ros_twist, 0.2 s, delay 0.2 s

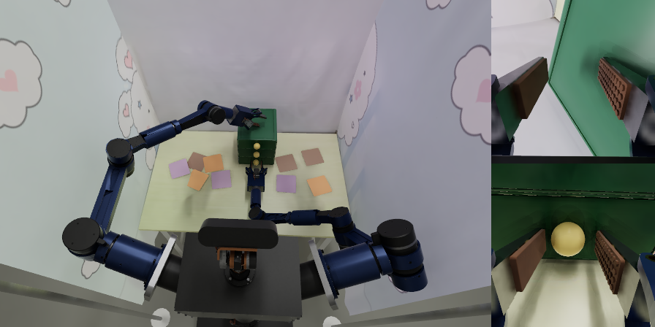R 576 -37 43, 95 0 -30, 0 -100 0, 45. L 682 -50 257, 38 -67 -64, -32 56 -77, 45. Camera -187 -29 1282, 52 3 -85, 4 -100 -1

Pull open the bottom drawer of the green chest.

right_twist: {linear: {x: 0.009, y: 0.005, z: 0.010}, angular: {x: -0.03, y: 0.00, z: 0.00}}
right_gripper: {position: 0.036}
left_twist: {linear: {x: 0.000, y: 0.000, z: 0.000}, angular: {x: 0.00, y: 0.00, z: 0.00}}
left_gripper: {position: 0.045}
